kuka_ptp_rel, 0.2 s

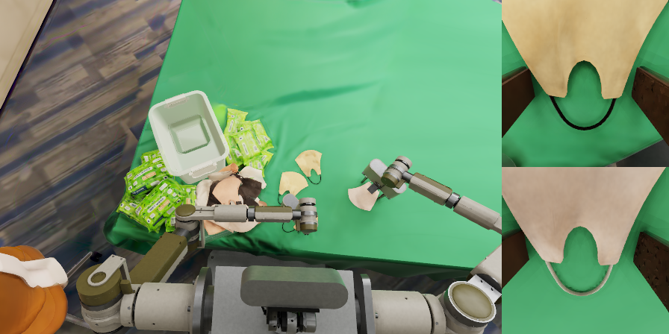R joints -28 35 -101 -112 -71 98, 438 -415 14, 2 -1 -100, 74 67 0, 83. L joints 40 108 -71 -51 91 -41, 292 -91 13, -1 3 -100, -75 -66 -1, 79. Camera 43 57 1278, 35 2 -94, 3 -100 -1

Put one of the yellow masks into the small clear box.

R: GRIP(81.9)
L: PTP_REL {A1 -0.23, A2 -0.15, A3 -0.16, A4 -0.42, A5 -0.16, A6 -0.38}
